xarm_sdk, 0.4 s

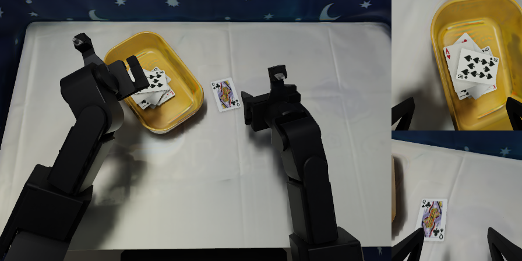R 488 -120 93, 79 24 -56, 27 -96 -3, 68. L 496 185 113, 44 -10 -89, 34 -90 27, 99. Camera 180 24 734, 32 0 -95, -2 -100 0
right.set_servo_cartesian([487.5, -120.0, 92.9, -177.0, -55.9, 13.5])
right.set_gripper_position(577)
left.set_servo_cartesian([496.0, 184.9, 112.7, 163.0, -21.2, 27.2])
left.set_gripper_position(842)

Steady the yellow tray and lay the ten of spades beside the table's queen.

right.set_servo_cartesian([512.7, -65.6, 101.9, -173.7, -50.5, 17.7])
right.set_gripper_position(456)
left.set_servo_cartesian([523.2, 166.6, 114.0, 171.8, -14.0, 20.1])
